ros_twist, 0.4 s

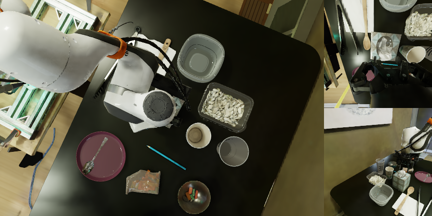R 459 42 164, 0 0 -100, 100 5 0, 73. Camera 497 -5 1216, -4 7 -100, 89 46 0

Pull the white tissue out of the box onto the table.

twist: {linear: {x: 0.001, y: -0.003, z: -0.024}, angular: {x: 0.00, y: 0.00, z: 0.00}}
gripper: {position: 0.073}
